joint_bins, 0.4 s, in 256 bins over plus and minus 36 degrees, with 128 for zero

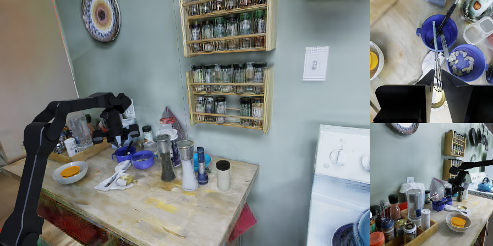R joints 11 122 113 -64 -14 -35, 466 130 133, 24 30 -92, 74 -67 -2, 9. Camera -83 -604 533, 77 53 -35, 53 -84 -10

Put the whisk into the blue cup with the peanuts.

125 99 81 160 156 199 7
